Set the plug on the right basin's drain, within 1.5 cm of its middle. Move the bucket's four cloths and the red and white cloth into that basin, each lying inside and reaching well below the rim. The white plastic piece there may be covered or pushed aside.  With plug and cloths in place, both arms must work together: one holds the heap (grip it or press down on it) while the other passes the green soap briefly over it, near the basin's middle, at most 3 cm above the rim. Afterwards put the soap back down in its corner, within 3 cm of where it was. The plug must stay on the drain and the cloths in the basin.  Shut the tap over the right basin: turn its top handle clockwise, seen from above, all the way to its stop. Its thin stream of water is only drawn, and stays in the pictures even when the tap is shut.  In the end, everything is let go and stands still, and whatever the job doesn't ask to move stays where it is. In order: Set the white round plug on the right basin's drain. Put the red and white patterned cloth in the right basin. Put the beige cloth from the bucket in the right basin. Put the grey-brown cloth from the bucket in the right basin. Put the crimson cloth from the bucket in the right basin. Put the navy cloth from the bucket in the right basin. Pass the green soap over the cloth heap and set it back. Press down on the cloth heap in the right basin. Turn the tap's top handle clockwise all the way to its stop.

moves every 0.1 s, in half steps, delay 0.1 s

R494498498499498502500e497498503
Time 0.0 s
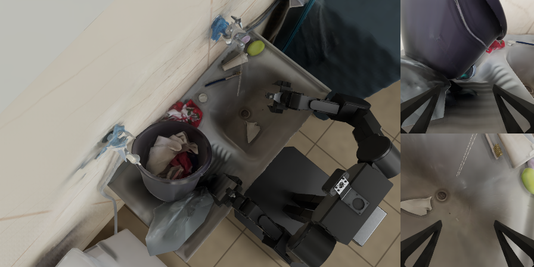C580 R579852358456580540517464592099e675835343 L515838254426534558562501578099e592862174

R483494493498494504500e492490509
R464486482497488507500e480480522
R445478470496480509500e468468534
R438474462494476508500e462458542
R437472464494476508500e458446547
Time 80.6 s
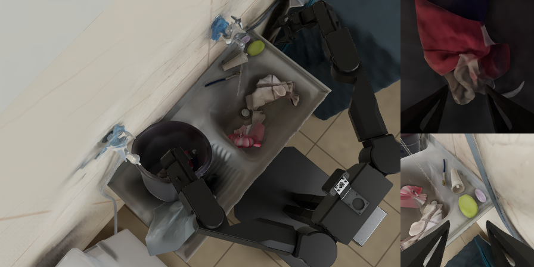C580 R577825418429569485479500598068e632769364 L467838265479594472559489420069e507759225

L503498508
L500498504
hold
hold
hold
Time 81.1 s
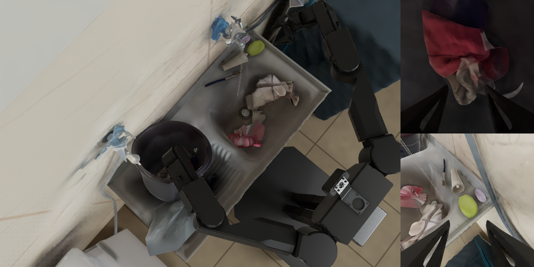C580 R577825418429569485479500598068e632769364 L468838266479594472559490420069e507759226

hold
L501506498
L501512498
L502516496
L501520494
L501524492
L504530491
L505530489
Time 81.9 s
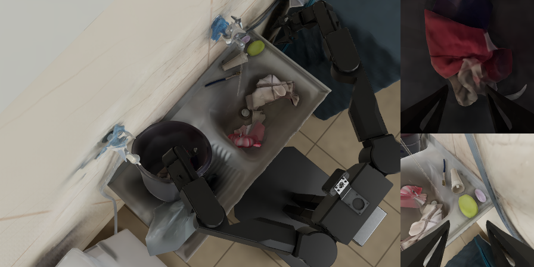C580 R577825418429569485479500598068e632769364 L468840266478594473559491420069e507759226

L503528488
L503526488
L505528489e500506500
L504530486e500508500
L500500500500500500500
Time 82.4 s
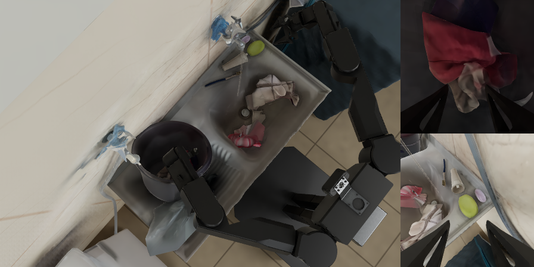C580 R577825418429569485479500598068e632769364 L468842267478594475559492420069e507761226

L500500500
hold
L501508498
L501508498
L503508499500500500460
L501504498500500500460
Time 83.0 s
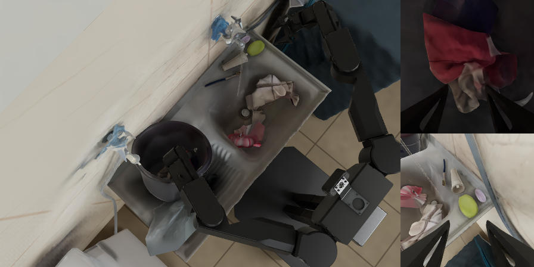C580 R577825418429569485479500598068e632769364 L468842267478594475559492420062e507760226

L499504497500500500460
L501504494498500499465
L500504496500500500481
L499504497500500500490
L500506496498500499490
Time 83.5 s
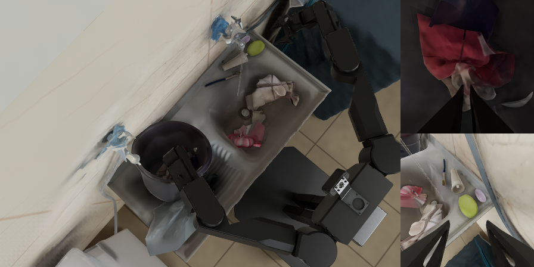C580 R577825418429569485479500598068e632769364 L468842267478595476559493420011e507760227

L500504496498500499490
L498472506
L495438517
L489410530
L483394539507498505491
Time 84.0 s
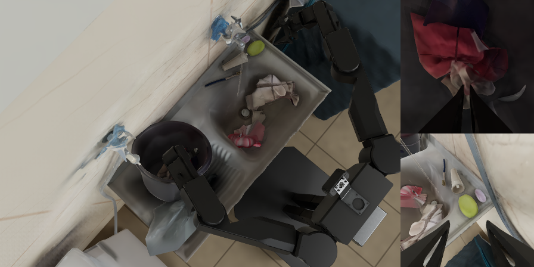C580 R577825418429569485479500598068e632769364 L468838267480594472558488419009e508758228

L488430528507496505492
L489468510
L491490496
L493494497
L493494495
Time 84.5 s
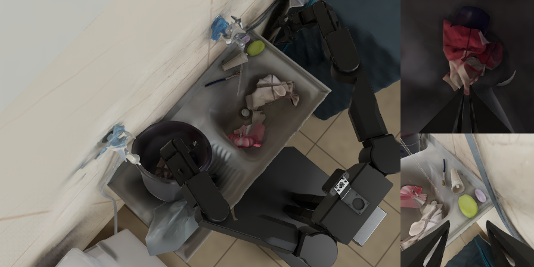C580 R577825418429569485479500598068e632769364 L467827272478594475558492419008e510752231

L494494498
L496496498
L496496498
L498496499
hold
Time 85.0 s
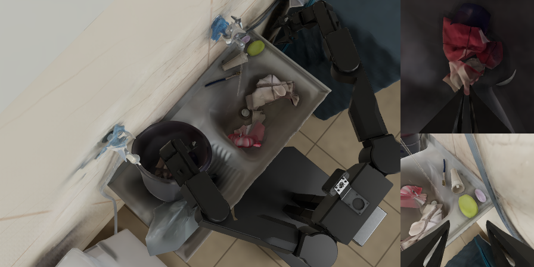C580 R577825418429569485479500598068e632769364 L466826272478594475559492420008e510751231

hold
hold
hold
L521462522512508503492
L540424543523514508492
L553392549526522509492
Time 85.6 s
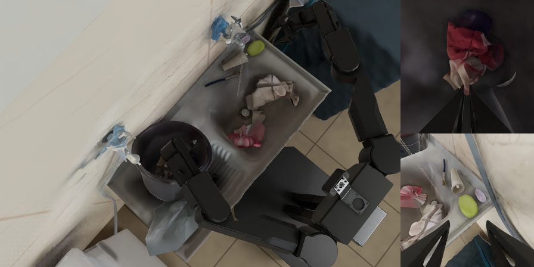C580 R577825418429569485479500598068e632769364 L470821277475595482557500418008e511747229

L554394545528520510492
L561408546527520507492
L565408546525522507492
L570410554528520506492e509464458
L576414555529520504492e509470465
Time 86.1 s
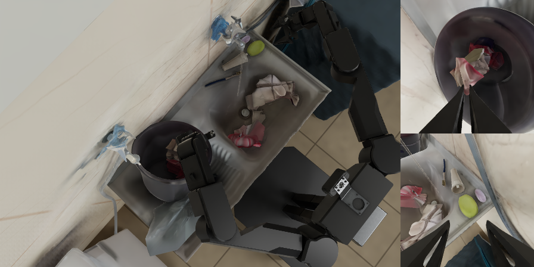C580 R577825418429569485479500598068e632769364 L481799288466594506545522413008e514733220

L577448549522518499492
L570468539515514500492
L567480538511514500492
L553484528507512499492
L560490533507512499492
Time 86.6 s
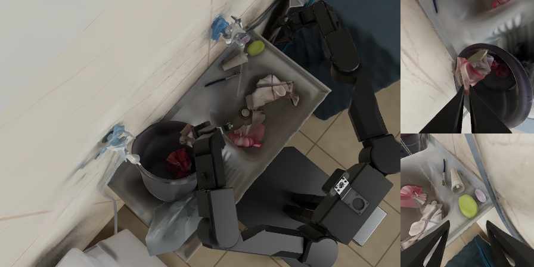C580 R577825418429569485479500598068e632769364 L496789299468592524537535414008e516729217

L568498538508510497492
L582506542507514494492
L564504532503512497492
L564510528502510496492
L566514533502510494492
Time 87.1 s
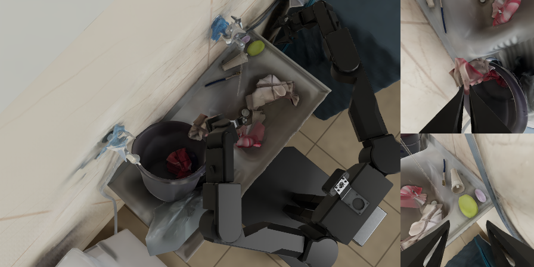C580 R577825418429569485479500598068e632769364 L508789307471591531535540415008e517728222

L582520538503514493492e499518532
L564518528502512494492e496520524
L563518525501510494492
L566514533502508494492
L583518540505512493492
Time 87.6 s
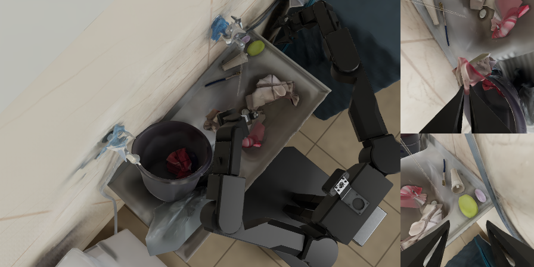C580 R577825418429569485479500598068e632769364 L520792315476591534532541415008e518730228

L568518525502512494492
L563518521501512494492
L567514531503508493492
L584518538504512491492e505526544
L566516524502512494492e502526531
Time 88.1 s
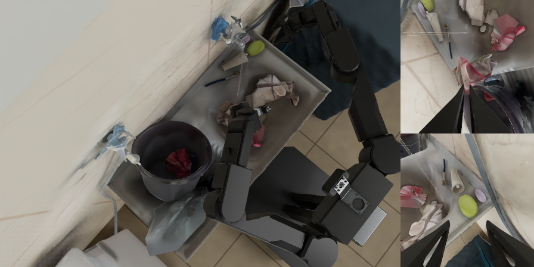C580 R577825418429569485479500598068e632769364 L533796322481591537530542414009e520732235

L562516523503510493492
L563514530504508495492
L582516538505512493492
L565516526502510494492
L557512525502508494492
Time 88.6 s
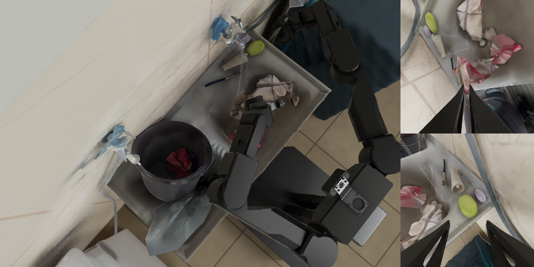C580 R577825418429569485479500598068e632769364 L547800330488591540528542414009e522737244

L561510531505508493492
L579516539505510493492e515532546
L556512526504508495492e509530534
L552514527504504491492
L550514535506502492492
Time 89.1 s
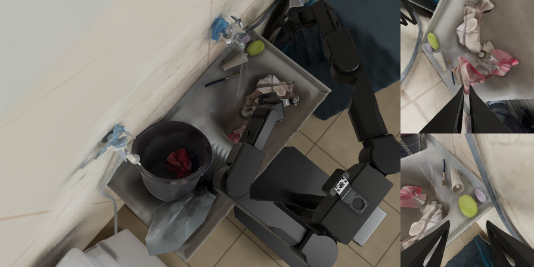C580 R577825418429569485479500598068e632769364 L561804336494590543526543413009e526742254

L568520540504506491492
L556520526501506492492
L544524524502500490492
L542530529503494488492
L556544531502496486492e512562538
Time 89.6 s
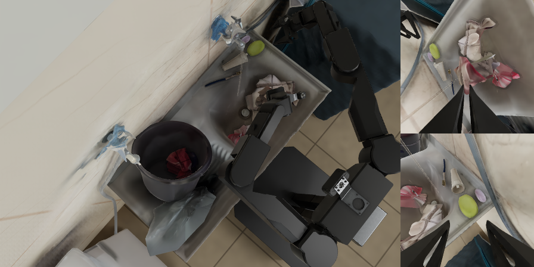C580 R577825418429569485479500598068e632769364 L572811344501590544530542414009e530748261

L550534520500500489492e510552528
L539538515498494484492
L529544519499486482492
L537558520498486480492
L536546507496494485492
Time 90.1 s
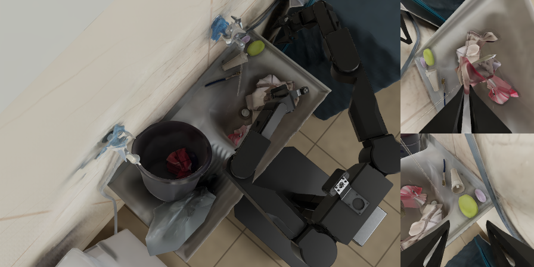C580 R577825418429569485479500598068e632769364 L580821348507589544540538416009e532760266

L526544505496492485492
L518550510495484481492e499566506
L519564506494484478492e500580504
L527570503493484475492
L522562505494482478492
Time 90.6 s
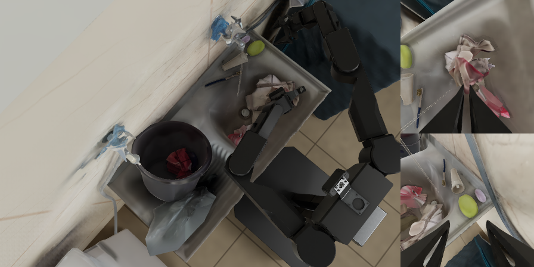C580 R577825418429569485479500598068e632769364 L585836349517590540555525420009e533775269

L517552507495484482492
L519560502494484480492
L520560504494484478492e511572496
L517560501493486482492e511570494
L507544503494488489492
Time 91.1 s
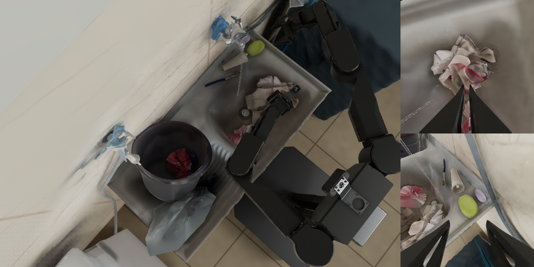C580 R577825418429569485479500598068e632769364 L589849350527588539568511428009e534788269

L501540503497490492492
L498542504495488491492
L497550501493486491492
L497548501494488493492
L496548500494488493492
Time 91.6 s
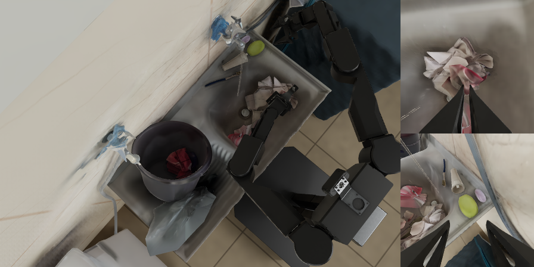C580 R577825418429569485479500598068e632769364 L591853351531587539573505432009e535795268

L496552498493490495492
L497556497492490494492
L497558497492488494492
L498562495492488494492
L499558493491492496492
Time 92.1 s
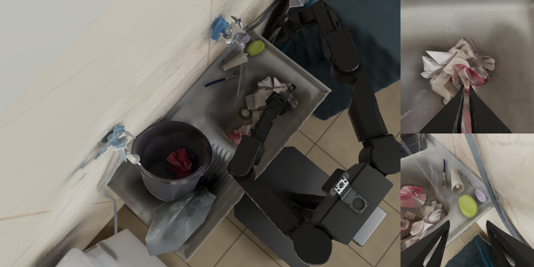C580 R577825418429569485479500598068e632769364 L591855352533585540576501435009e536797268

L500552491492494499492
L500546489494494499492e511532496
L503542488494496499492
L506540487494496499492
L505538489494498498492
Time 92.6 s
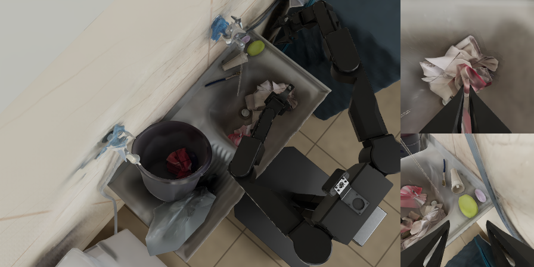C580 R577825418429569485479500598068e632769364 L590858352533585540577500437009e537799268

L505538489494498498492
L505538489494498498492
L507538488494496498492
L507536490494496498492
L507536488494498498492
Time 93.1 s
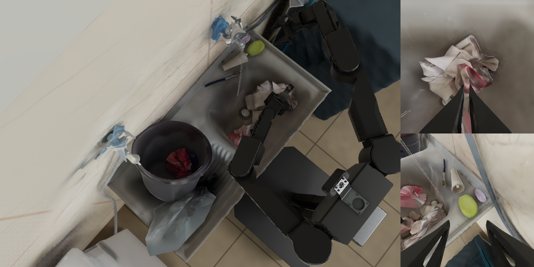C580 R577825418429569485479500598068e632769364 L590858352533585540577500437009e537800268

L507536488494498498492
L507536490494498499492
L505516493494498499540
L503494497494498498540
L499470493507510505540
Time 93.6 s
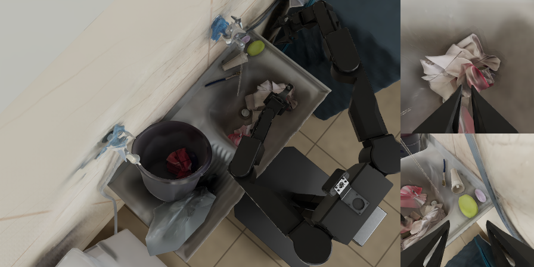C580 R577825418429569485479500598068e632769364 L588858353531587539579499439026e536799267

L507442483521528511528
L497430477526534516514
L465426480525526517505
L460430481525524517500e452462464
L475430476526530516500e459466465
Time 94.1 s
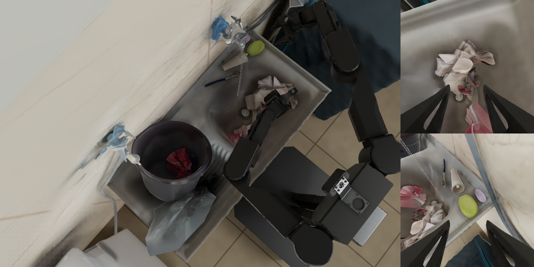C580 R577825418429569485479500598068e632769364 L585846349529584546561521424063e529790263

L473424473524530515500
L454418471524526519500
L429416463522524520500
L417424449515524522500
L417440455509514519500
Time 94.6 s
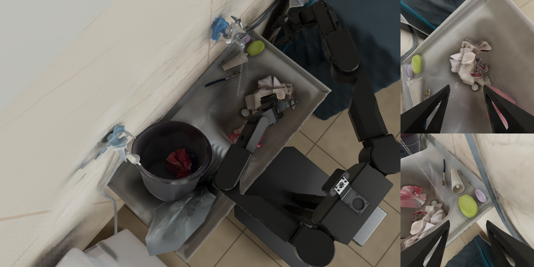C580 R577825418429569485479500598068e632769364 L576832342530580551538540416063e520780255

L429452463505506513500e465470445
L442466462502506512500e472480453
L461472474502504505500
L453474473500502509500
L444470467500504511500
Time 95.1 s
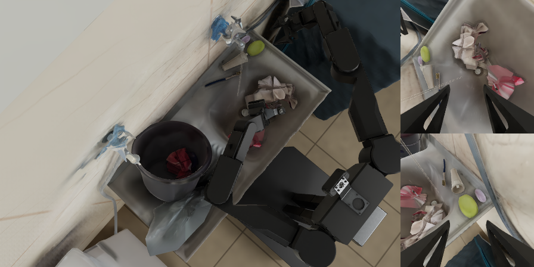C580 R577825418429569485479500598068e632769364 L561824333525583550528543414063e513772244

L429468463500502511500
L444476474500500509500
L450478474500502509500
L445476470498504510500
L425470463499500513500
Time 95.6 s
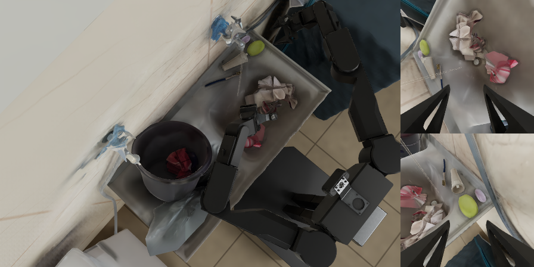C580 R577825418429569485479500598068e632769364 L549819325521586546519542411063e510766236

L437476475500496511500e486490461
L441480475499498508500e489494465
L442476473499502506500
L424474465500498511500
L436472477503496508500
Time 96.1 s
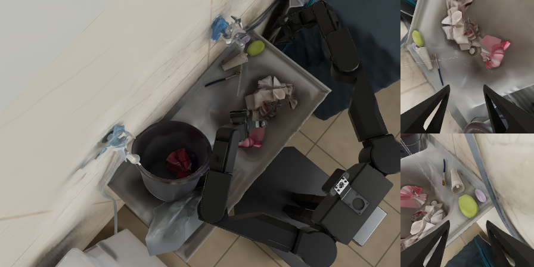C580 R577825418429569485479500598068e632769364 L534816317514590541513540409063e508762229

L442468477501498507500
L438472471498500510500
L423466467502498512500
L439470476503496508500
L446472474501498507500
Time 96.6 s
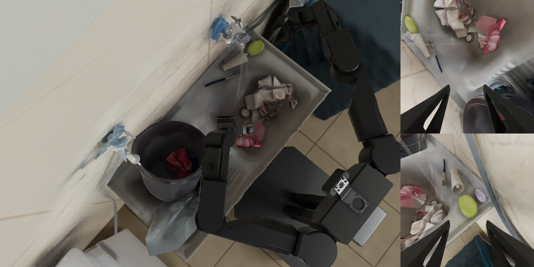C580 R577825418429569485479500598068e632769364 L521812311507592540509539408063e506758222

L443472471498502510500
L429464467500498509500e499468462
L443470475501496507500e501460468
L440478467496496509500
L437492464494498508500
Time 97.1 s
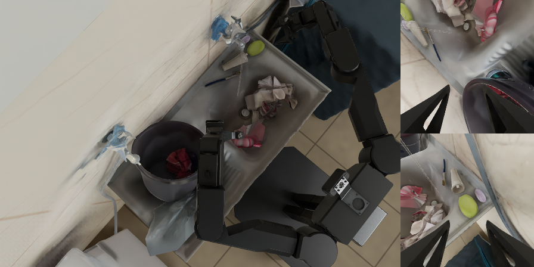C580 R577825418429569485479500598068e632769364 L510806305501593537504537407063e506753217

L431490459496494505500
L448492469497494503500e508458477
L450500470493490501500e512450488
L435510459484488506500
L428522460485484504500
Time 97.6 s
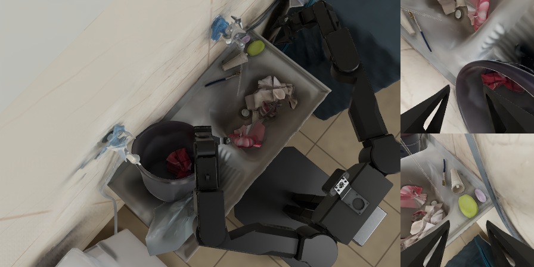C580 R577825418429569485479500598068e632769364 L497807298498595531505531405063e507747215

L452518470490488502500
L460526476487486499500e510480517
L457540473483482495500e512482533
L447540471480480500500
L455540483484480497500
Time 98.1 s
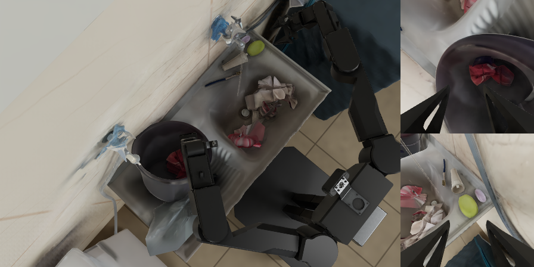C580 R577825418429569485479500598068e632769364 L484816289495599515521515403063e509745220

L458550482481478494500
L465554480482480497500e514510558
L468558479484480497500e513516556
L461554474479480498500
L460552481484480497500
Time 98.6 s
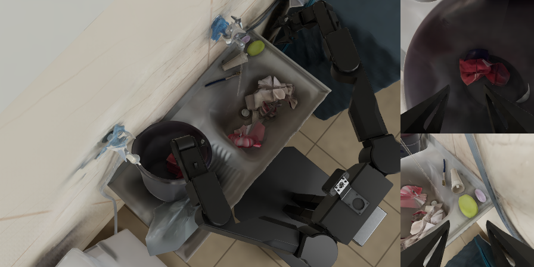C580 R577825418429569485479500598068e632769364 L475827284499600501538501407063e511748231

L479560482487488499500
L492550483494494499500
L497536488
L501530492
L502526490
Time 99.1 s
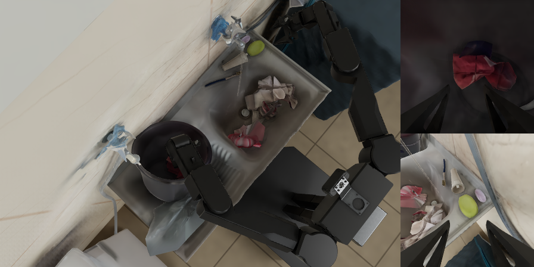C580 R577825418429569485479500598068e632769364 L472838281499600493543494410063e512755237

L502522490
L501520487500498496500
L503522488
L498522488
L498520490
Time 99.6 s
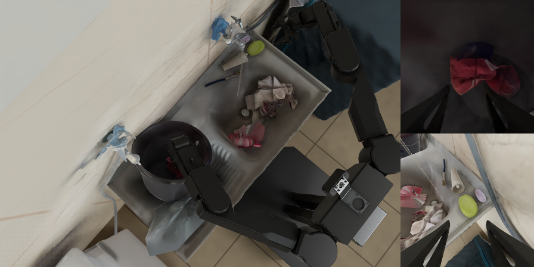C580 R577825418429569485479500598068e632769364 L473841281500600493542494410063e511757237

L498514490
L496508489
L496506489
L496504489
L496504489
L496504489
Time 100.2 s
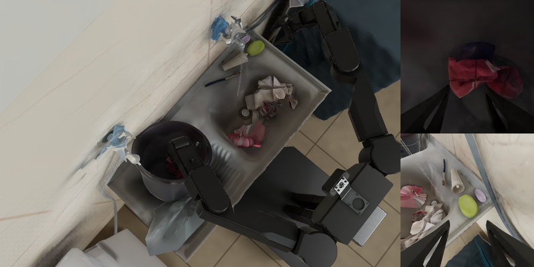C580 R577825418429569485479500598068e632769364 L473843280500600493542493410063e511758237

L499504493
L503504499
hold
hold
hold
